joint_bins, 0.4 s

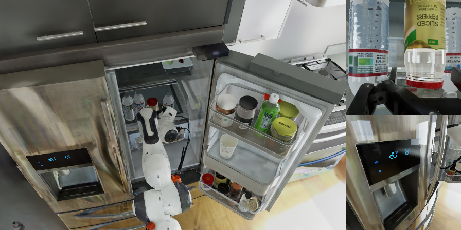R joints 1 20 -2 -91 89 174 -92, 832 -64 133, 93 9 -35, -10 99 -2, 82. Camera -257 52 1235, 67 -13 -73, -20 -98 0

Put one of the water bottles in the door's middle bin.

110 122 128 133 151 107 102 229
